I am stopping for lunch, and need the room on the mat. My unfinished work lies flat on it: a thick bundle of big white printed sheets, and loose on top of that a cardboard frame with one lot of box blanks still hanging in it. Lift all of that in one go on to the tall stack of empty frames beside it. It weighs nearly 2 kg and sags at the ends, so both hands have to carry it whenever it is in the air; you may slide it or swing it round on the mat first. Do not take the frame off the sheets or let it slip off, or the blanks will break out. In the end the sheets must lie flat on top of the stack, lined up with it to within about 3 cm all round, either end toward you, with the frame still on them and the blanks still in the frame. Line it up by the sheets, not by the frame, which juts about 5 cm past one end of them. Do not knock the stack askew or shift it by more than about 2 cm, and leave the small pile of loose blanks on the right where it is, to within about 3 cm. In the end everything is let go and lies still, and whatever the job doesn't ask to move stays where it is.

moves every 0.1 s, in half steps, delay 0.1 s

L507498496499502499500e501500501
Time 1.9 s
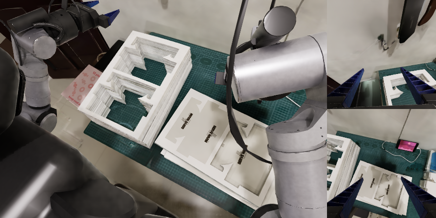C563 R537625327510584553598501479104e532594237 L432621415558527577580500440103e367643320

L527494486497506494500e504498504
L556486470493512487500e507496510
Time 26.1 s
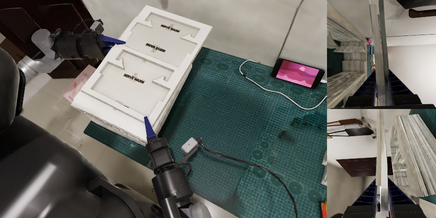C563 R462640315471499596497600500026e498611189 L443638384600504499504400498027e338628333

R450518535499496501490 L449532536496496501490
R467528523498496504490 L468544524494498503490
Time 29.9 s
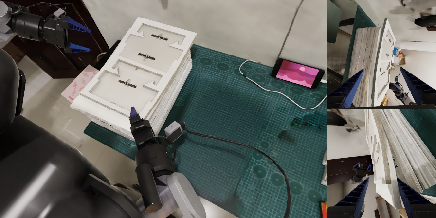C563 R457649318470534589510594468072e510608198 L406640396589545501545411500102e320602338

R548512464 L458490493
R551510461496502496508 L463494493
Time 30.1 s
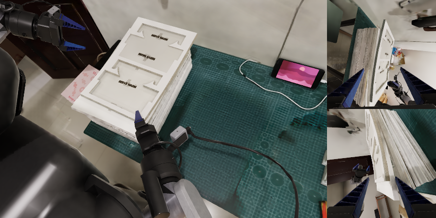C563 R461648315470533589510594468072e510602195 L403636396589545501545411499102e318600337

R557510456494502497508 L469500496e493498493
R564502449494504497528 L480512494e497506494
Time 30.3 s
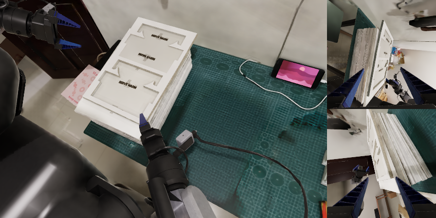C563 R464648312469533589510594469077e511597192 L401635396589545501545411499102e318599337

R570496446493504495524 L489520494
R547506465493502495513 L490524493497502506500
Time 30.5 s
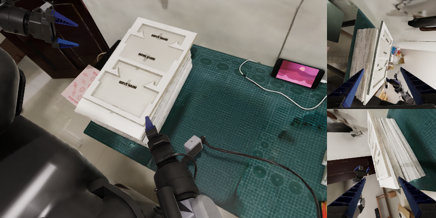C563 R471645306470533589510594468102e510587189 L400634396589545501545411499102e318599337

R522516485494502497500 L490522493
R512516495 L492522494
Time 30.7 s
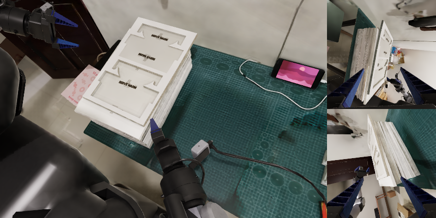C563 R473645305470534589510594468102e510583189 L400635396589546500546411499102e318599337

R510516496 L496514496
R510514496 L497510497
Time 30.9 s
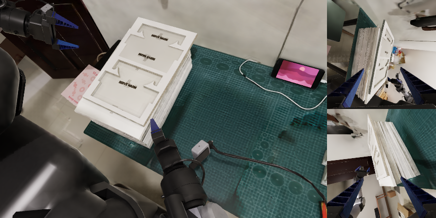C563 R473645305470534589510594468102e510583189 L400636396589546500546411500102e318600337

R510514496 L497506497
R509510498
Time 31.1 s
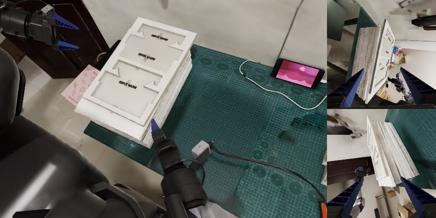C563 R473646304470535589510594467102e510583189 L399636395588547500547412500102e318600337

R504506499
R501504499
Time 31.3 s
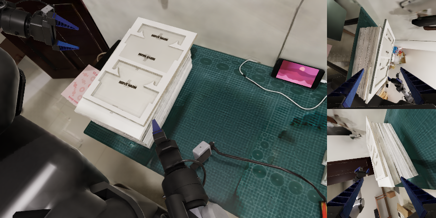C563 R474647304471535589511593466102e510583189 L399636395588547500547412500102e318600337

hold
hold
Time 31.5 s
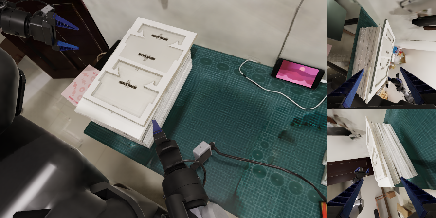C563 R474647304471536589511593466102e510583189 L399636395588547500547412500102e318600337

hold
hold
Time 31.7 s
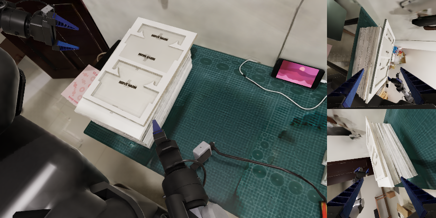C563 R474647304471536589511593466102e510583189 L399637395588547500547412500102e318600337

hold
hold
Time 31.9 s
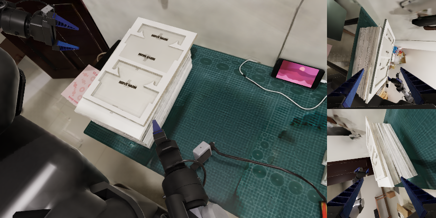C563 R474647304471536589511593466102e510583189 L399637395588547500547412500102e318600337

hold
hold
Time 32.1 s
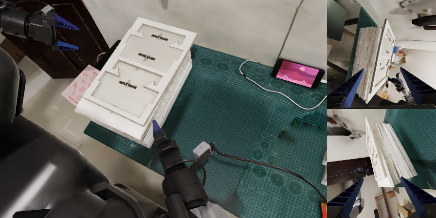C563 R474647304471536589511593466102e510583189 L399637395588547500547412500102e318600337

hold
hold
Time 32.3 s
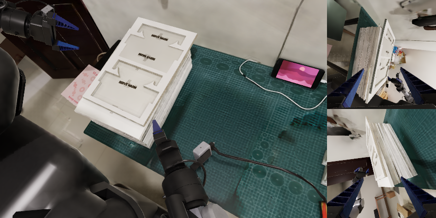C563 R474647304471536589511593466102e510583189 L399637395588547500547412500102e318600337

hold
hold
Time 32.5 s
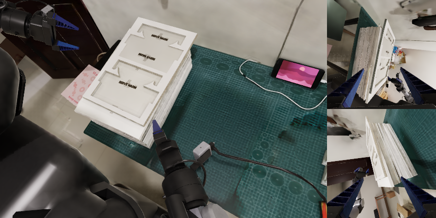C563 R474647304471536589511593466102e510583189 L399637395588547500547412500102e318600337

done
